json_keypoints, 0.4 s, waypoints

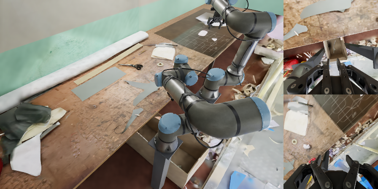R 246 -714 357, -1 0 -100, -70 -72 0, 87. L 119 60 146, 0 0 -100, -21 -98 0, 28. Camera -257 819 962, 48 -54 -69, -75 -67 0
{"right": {"points": [246.9, -713.8, 477.2, 283.5, -675.2, 357.0, 208.8, -752.3, 357.4]}, "left": {"points": [118.9, 59.8, 265.6, 113.7, 36.3, 145.6, 123.9, 83.3, 145.6]}}

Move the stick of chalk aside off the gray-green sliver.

{"right": {"points": [246.9, -713.8, 477.0, 283.5, -675.1, 356.8, 208.8, -752.5, 357.2]}, "left": {"points": [234.7, 141.1, 220.7, 237.5, 117.0, 100.7, 231.8, 164.8, 100.7]}}
